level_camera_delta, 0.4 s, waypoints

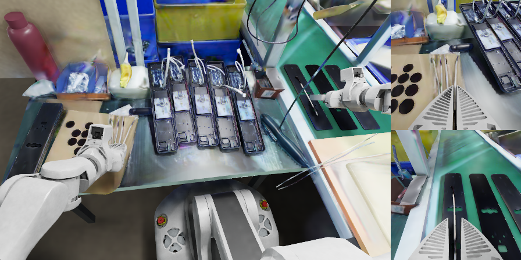R 532 661 634, -8 74 67, 99 0 12, 25. L -196 685 389, 7 74 67, 99 0 -11, 4. Camera 706, 6 82 56, 100 -7 0

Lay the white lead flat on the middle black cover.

R508377431519482495501 L536413490503526505496
